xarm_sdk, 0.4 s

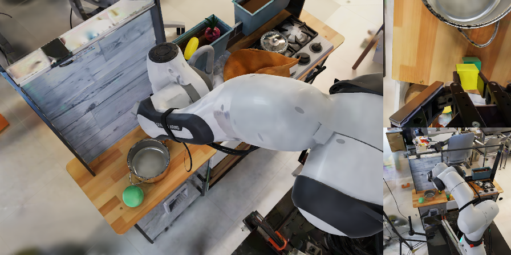R 713 101 70, -3 -1 -100, 98 20 -3, 29. Camera 345 360 944, 34 -30 -89, -67 -74 0
arm.set_servo_cartesian([713.2, 100.6, 70.0, -178.3, 0.0, 101.3])
arm.set_gripper_position(278)

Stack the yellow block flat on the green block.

arm.set_servo_cartesian([725.8, 101.9, 60.3, -179.8, 0.1, 102.8])
arm.set_gripper_position(3)
